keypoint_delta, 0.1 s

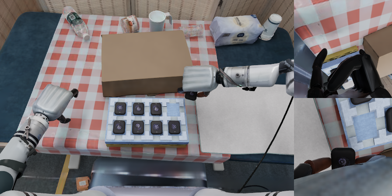R 171 605 372, 0 100 0, -96 0 26, 39, tips -5 90 127, -14 123 156, -17 76 90, -33 82 79, -47 83 64. L -244 616 314, 45 88 16, 20 -27 94, 74, tips 30 82 134, 44 144 144, 33 86 79, 49 84 69, 60 88 52. Camera 723, 2 87 50, 100 -2 0

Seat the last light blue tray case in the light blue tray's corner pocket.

R471509482481500510518500490t500500500m500500500r500500500 L500500500499501496501499504t500500500i500501500
